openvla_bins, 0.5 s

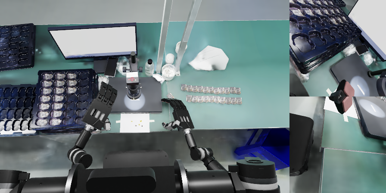R 141 160 1448, -94 -32 12, 24 -38 90, 117, tips -37 85 167, 68 209 226, 65 237 201, 66 256 169. L -241 80 1251, 66 0 75, 32 90 -29, 118, tips -31 -92 165, 54 -217 211, 51 -244 186, 49 -262 153. Camera 1466, 1 -34 -94

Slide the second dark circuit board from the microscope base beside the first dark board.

132 129 129 128 129 126 255 128 128 128 128 128 128 128 128 128 128 128 128 128 128 128 128 128 128 245 128 128 128 128 128 128 128 128 128 128 128 128
